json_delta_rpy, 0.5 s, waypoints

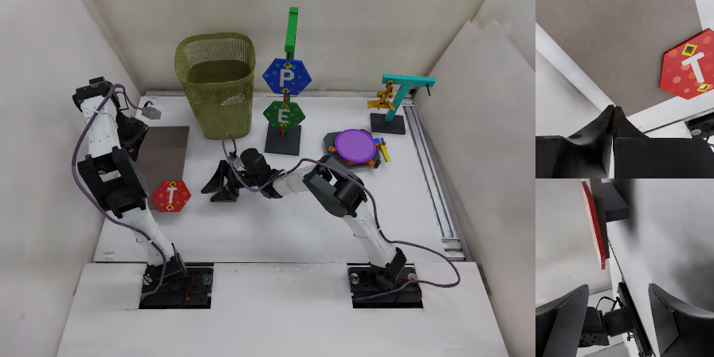R 264 228 58, 2 95 -30, 0 -30 -95, 62. L 340 448 165, 13 -11 -99, -51 -86 3, 0. Camera -190 44 943, 50 -1 -87, -1 -100 0

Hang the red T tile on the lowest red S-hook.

{"right": {"position": {"x": -3.3, "y": 26.1, "z": -4.0}, "rotation": {"roll": 1.5, "pitch": 0.7, "yaw": 0.6}}, "left": {"position": {"x": 0.1, "y": -0.1, "z": 0.0}, "rotation": {"roll": 0.1, "pitch": 0.0, "yaw": 0.1}}}
